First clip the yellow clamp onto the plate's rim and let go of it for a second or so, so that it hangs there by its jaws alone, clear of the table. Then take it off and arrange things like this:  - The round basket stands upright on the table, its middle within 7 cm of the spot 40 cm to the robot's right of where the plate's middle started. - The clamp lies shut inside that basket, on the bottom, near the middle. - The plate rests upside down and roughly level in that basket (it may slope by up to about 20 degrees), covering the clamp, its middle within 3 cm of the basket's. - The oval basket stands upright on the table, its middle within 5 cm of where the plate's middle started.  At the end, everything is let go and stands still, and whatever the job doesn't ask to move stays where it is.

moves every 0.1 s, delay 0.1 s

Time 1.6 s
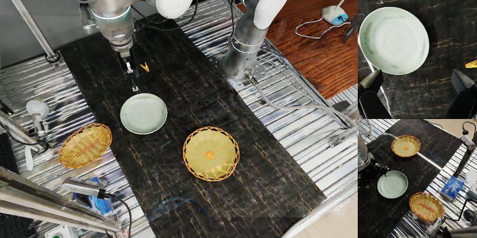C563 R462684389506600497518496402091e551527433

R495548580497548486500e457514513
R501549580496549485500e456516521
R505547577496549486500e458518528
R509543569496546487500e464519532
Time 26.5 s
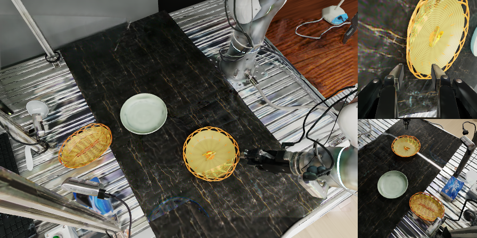C563 R566700315443577528571563469039e602544380

R499517508502487512500
R498517507502491508500
R497517507502495505500
R496512504501498503500
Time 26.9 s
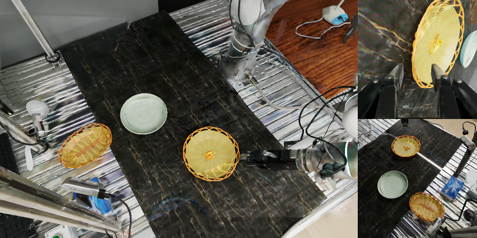C563 R566706316431569520566572480039e610548378

R495511503
R493513503
R492512504
R489511506
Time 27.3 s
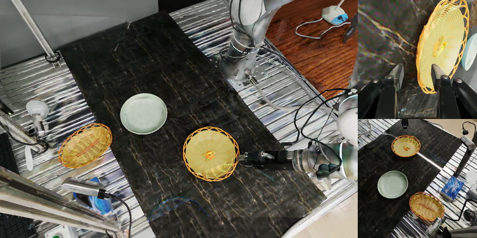C563 R565710317431569520566572480039e611550377

R488510505
R490508504
R491506504
R493506503
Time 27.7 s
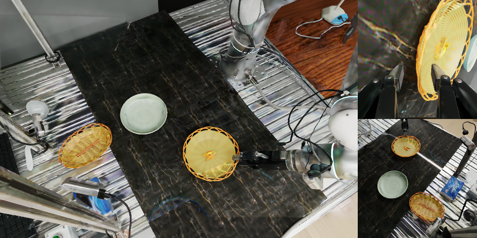C563 R562713317430569520566572480039e611551375

R495504503500501500460
R496502503500501500460
R498501501500501500461
R499501501500500500478
